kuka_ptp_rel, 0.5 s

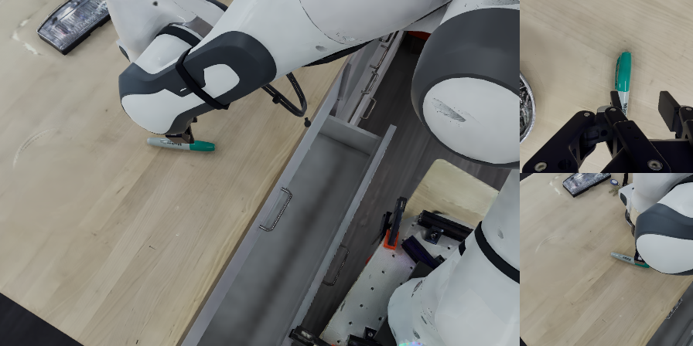R joints -4 11 5 -127 -5 135 -29, 535 -4 87, -5 -6 -100, -54 84 -2, 42. Camera 153 297 819, 27 -37 -89, -81 -59 0

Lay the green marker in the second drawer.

PTP_REL {A1 -0.25, A2 1.38, A3 0.08, A4 1.71, A5 0.94, A6 0.84, A7 1.15}
GRIP(41.7)
